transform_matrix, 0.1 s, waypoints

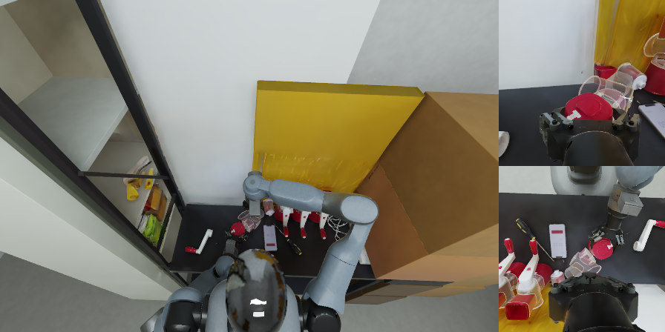R 431 -5 322, 16 1 -99, -2 100 1, 0. L 451 66 72, 86 -15 -49, -17 -99 1, 89. Camera -62 30 1275, 64 -2 -77, 1 -100 3
right matrix: -0.987 -0.017 0.162 0.431 -0.015 1.000 0.010 -0.005 -0.162 0.007 -0.987 0.322; gripper: 0.000
left matrix: 0.486 -0.166 0.858 0.451 -0.069 -0.986 -0.151 0.066 0.871 0.015 -0.491 0.072; gripper: 0.089

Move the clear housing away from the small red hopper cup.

right matrix: -0.986 0.023 0.163 0.437 0.023 1.000 0.003 -0.008 -0.163 0.007 -0.987 0.316; gripper: 0.040
left matrix: 0.487 -0.168 0.857 0.452 -0.076 -0.986 -0.150 0.073 0.870 0.008 -0.493 0.080; gripper: 0.048
